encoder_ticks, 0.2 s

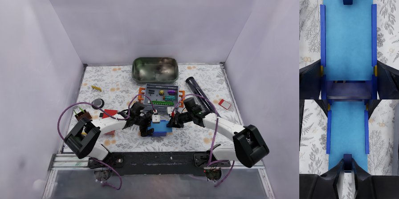R joints 31 74 35 -13 -47 -42, 189 -67 85, -1 84 -54, 100 1 -1, 14. L joints -41 82 37 -7 35 36, 186 37 48, 1 -76 -65, -100 -2 1, 82. Camera -196 38 975, 54 1 -84, 0 -100 -1
2395,2885,2452,1897,1508,1574,14,1578,2982,2468,1969,2446,2454,82

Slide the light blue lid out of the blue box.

2393,2876,2449,1888,1512,1576,0,1578,2982,2468,1969,2446,2454,59
